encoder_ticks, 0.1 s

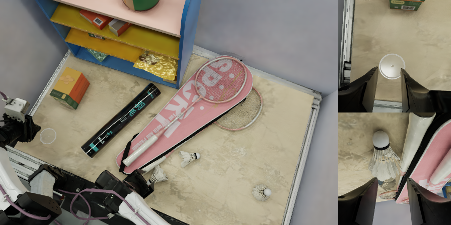R joints 77 103 75 -62 16 -74, 142 -16 87, 25 -6 -97, 47 88 7, 42. L joints 65 54 43 -53 38 50, 157 448 135, 70 6 -71, 10 -99 1, 32. Camera 135 -106 1047, 27 11 -95, 39 -92 0
2929,3220,2900,1348,2229,1203,42,2784,2658,2534,1446,2475,2621,32

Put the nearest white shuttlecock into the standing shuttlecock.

2929,3229,2889,1321,2213,1180,42,2784,2658,2534,1446,2475,2621,32
